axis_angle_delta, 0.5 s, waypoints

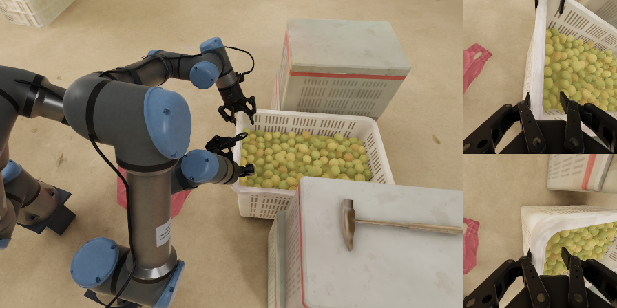R 643 -239 283, -4 -48 -88, 51 -76 40, 57. L 449 -348 285, 55 -5 -83, 51 -77 39, 57. Camera 42 -585 1073, 48 32 -82, 56 -83 0

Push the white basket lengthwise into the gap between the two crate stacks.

right position: 0.4 -0.9 0.6; rotation: -0.76 -0.63 -0.16 0.7; gripper: 5.6
left position: 0.2 -0.6 1.0; rotation: -0.84 -0.53 -0.11 1.0; gripper: 5.6
